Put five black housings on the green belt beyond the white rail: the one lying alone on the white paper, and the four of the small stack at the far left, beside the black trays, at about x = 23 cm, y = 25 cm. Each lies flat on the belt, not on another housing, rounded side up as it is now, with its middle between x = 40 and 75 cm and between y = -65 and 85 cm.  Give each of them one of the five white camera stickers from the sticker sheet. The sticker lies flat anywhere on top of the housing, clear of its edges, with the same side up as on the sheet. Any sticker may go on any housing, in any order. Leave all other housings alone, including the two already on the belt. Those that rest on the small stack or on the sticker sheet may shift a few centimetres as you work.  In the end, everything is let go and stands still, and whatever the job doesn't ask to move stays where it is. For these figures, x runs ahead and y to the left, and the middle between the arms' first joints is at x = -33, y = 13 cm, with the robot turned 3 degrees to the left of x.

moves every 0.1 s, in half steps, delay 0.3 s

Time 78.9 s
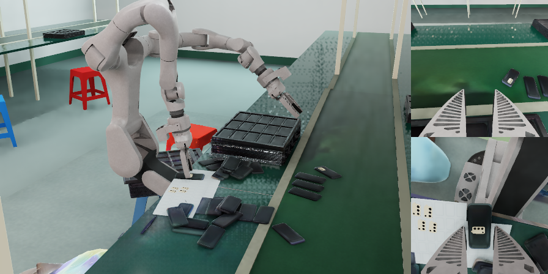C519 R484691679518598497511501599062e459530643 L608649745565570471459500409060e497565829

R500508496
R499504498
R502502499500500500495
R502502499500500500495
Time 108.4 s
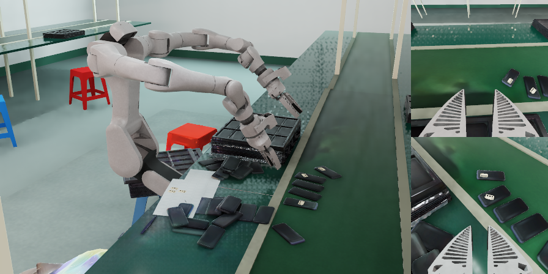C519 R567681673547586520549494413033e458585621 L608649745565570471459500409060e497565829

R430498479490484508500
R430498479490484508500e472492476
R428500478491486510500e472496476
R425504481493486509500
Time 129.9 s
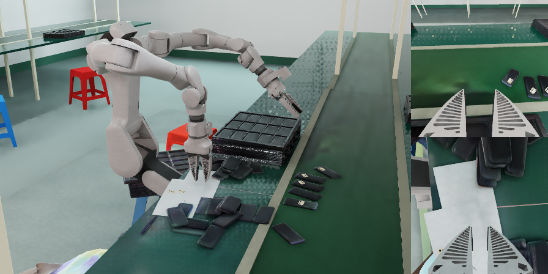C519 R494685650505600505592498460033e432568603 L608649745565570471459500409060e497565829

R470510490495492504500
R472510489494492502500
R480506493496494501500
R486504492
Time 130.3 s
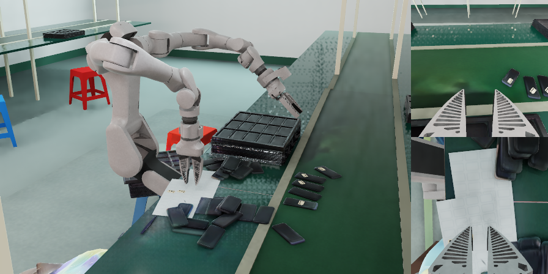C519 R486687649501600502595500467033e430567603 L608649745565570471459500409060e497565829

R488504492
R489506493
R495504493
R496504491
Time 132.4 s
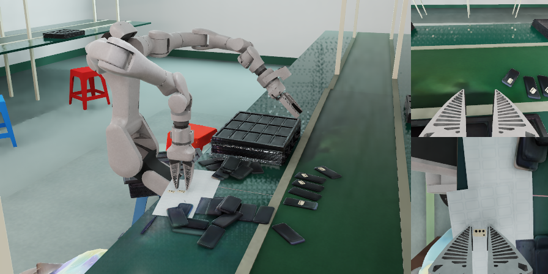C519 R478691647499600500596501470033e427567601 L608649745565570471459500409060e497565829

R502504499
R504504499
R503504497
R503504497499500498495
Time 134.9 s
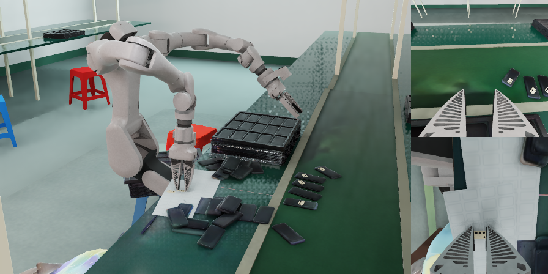C519 R478693648495599487595501470026e443567608 L608649745565570471459500409060e497565829

R502482499e509460514
R513486501
R506494500
hold
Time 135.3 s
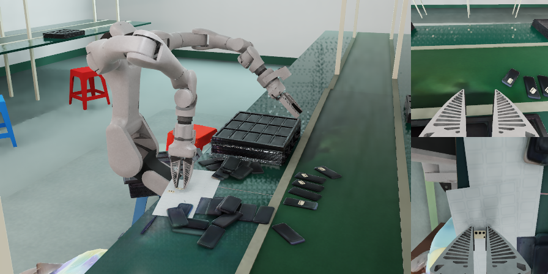C519 R477690647493598482596501471026e448562612 L608649745565570471459500409060e497565829

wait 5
R528492500503508497500
R556484500507516491500
R573478500510520488500
R571478501511520489500e490480497
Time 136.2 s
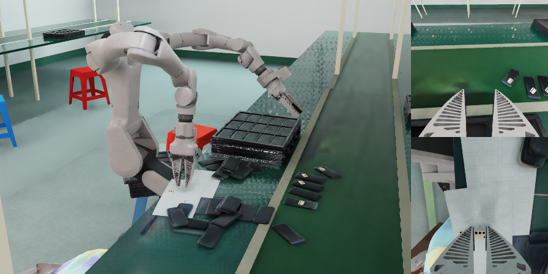C519 R479689647494598482595500470026e448560612 L608649745565570471459500409060e497565829

R573480500511518489500e494480500
R577480499510518488500
R574484498511518489500
R575486500511518489500
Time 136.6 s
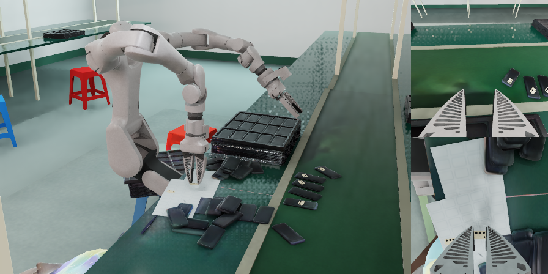C519 R492685647499599489591496458026e446558612 L608649745565570471459500409060e497565829

R573490500511518489500
R569492502511520489500
R570496499511520489500
R572498498511518489500
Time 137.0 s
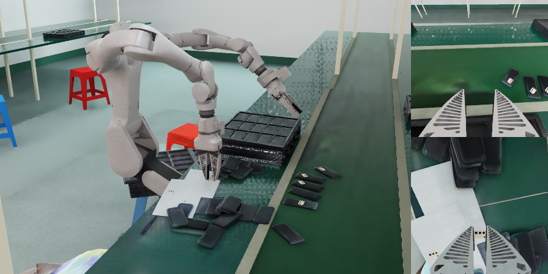C519 R507682647507600496584492447026e446558612 L608649745565570471459500409060e497565829

R570500499511518489500
R571500501511518489500
R573502500511518489500
R573504500511520489500
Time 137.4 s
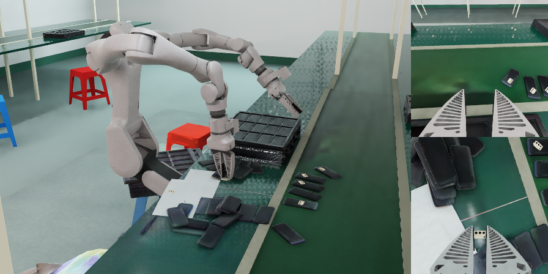C519 R522680646514599502576490435026e447561612 L608649745565570471459500409060e497565829

R570506499509520490500e515544507
R570506499509518490500e516546509
R562516494510518492500
R565512497512518491500
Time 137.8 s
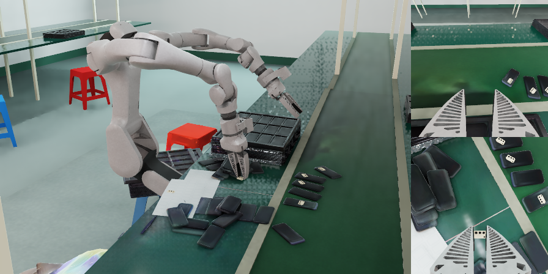C519 R537679647523597507566490425026e450566613 L608649745565570471459500409060e497565829

R571510501512518491500
R571512501511518489500
R571514501509518490500
R568516500510518492500
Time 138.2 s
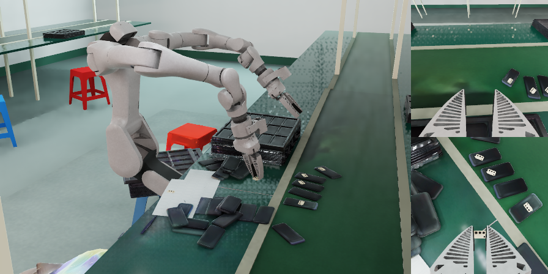C519 R552679646531595511555491417026e453573615 L608649745565570471459500409060e497565829

R569518502511518489500e523552526
R569522502511518489500e519556527
R560532495510518492500
R557528498508516493500
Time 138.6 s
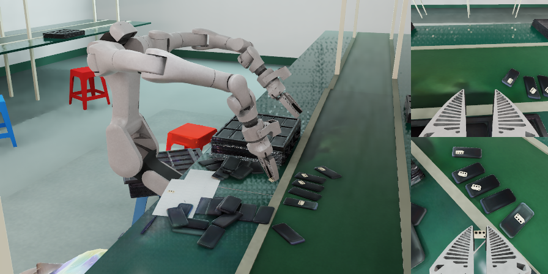C519 R567680646540591513543494410026e458579620 L608649745565570471459500409060e497565829

R539518502507512495500
R532516505505510496500
R533512503505508496500
R529512504505508496500
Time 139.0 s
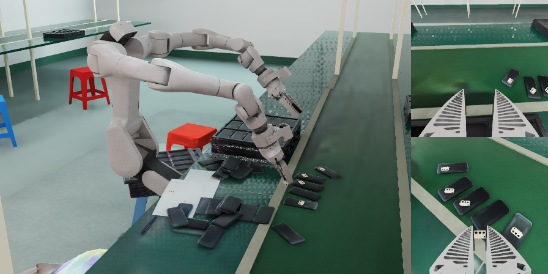C519 R580684645547587513531498405026e462588626 L608649745565570471459500409060e497565829

R521510505505506496500
R515510505
R513510501
R512508504
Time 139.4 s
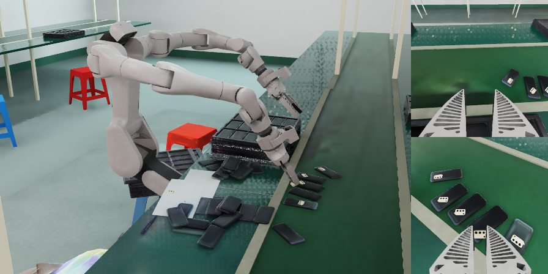C519 R586685645551585513526499403026e465591630 L608649745565570471459500409060e497565829

R506508500
R504508499
R504510499
R506510500
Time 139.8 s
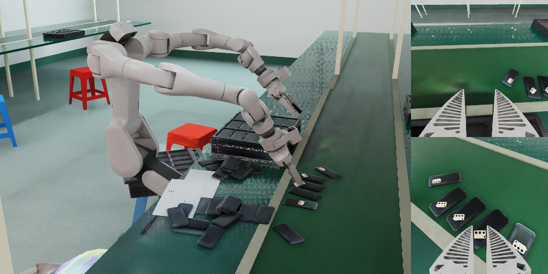C519 R589685646552585514525501403026e467593633 L608649745565570471459500409060e497565829

R506510500
R504508499
R499508498
R497508499
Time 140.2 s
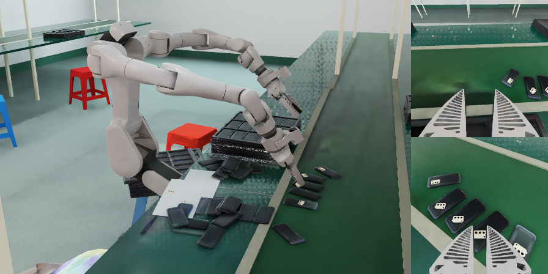C519 R591685646552585514525501403026e468593636 L608649745565570471459500409060e497565829

R495508498
R495508498
R497508497
R497504499
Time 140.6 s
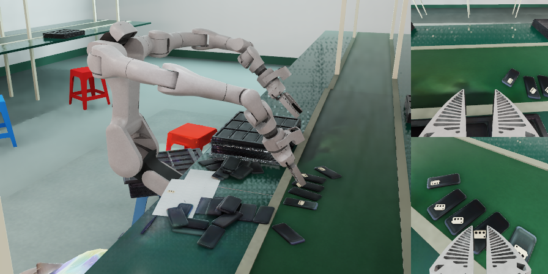C519 R592686646552585514525501403026e469594637 L608649745565570471459500409060e497565829

hold
hold
hold
hold
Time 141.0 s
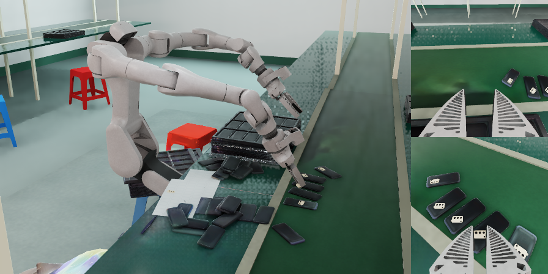C519 R591686646551585514525500403026e468594637 L608649745565570471459500409060e497565829

R499508498
R499516498
R500518500
R499514503
R499510503
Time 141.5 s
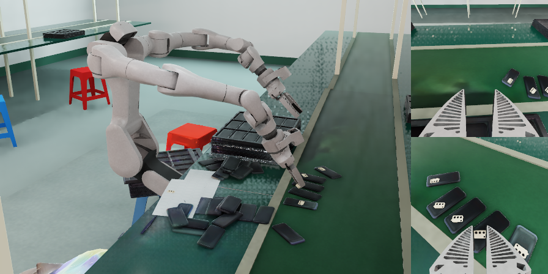C519 R591687645551585513525500403026e468594637 L608649745565570471459500409060e497565829

R499508503
R499504503500500500514
R501502502500500500508
hold
